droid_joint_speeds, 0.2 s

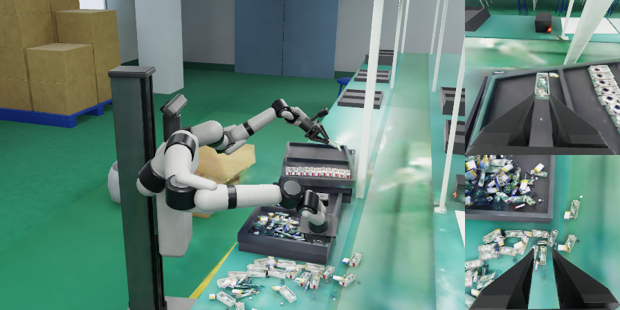R joints -51 71 -38 -103 23 21 -75, 522 -245 128, 6 50 -86, 99 -13 0, 31. L joints -15 57 31 -99 28 61 -48, 581 515 193, 80 -14 -58, -17 -98 0, 23. Torso joints 360. Base. Camera 432 -1569 875, -12 93 -34, 99 12 0

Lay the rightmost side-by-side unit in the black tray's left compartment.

[0.14, 0.07, 0.00, 0.05, -0.04, -0.10, 0.07, 0.67, 0.04, -0.16, -0.03, 0.16, -0.10, -0.05, 0.19, 0.86, 0.000, 0.000, 0.000, 0.00]
